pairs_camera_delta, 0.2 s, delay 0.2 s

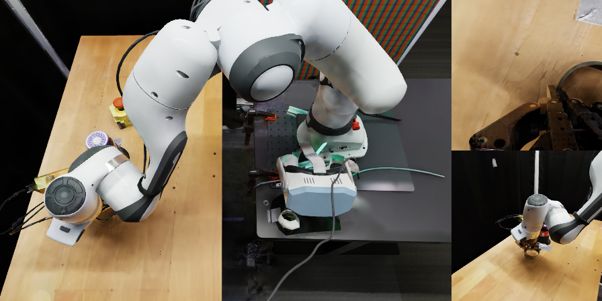R -386 178 833, -29 29 91, 88 -29 37, 4. Camera 865, 0 -45 -89

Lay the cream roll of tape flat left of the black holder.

position x=-14 y=+6 z=+18 rotation rx=+0.6 ry=-0.8 rz=-0.9 grip=-4
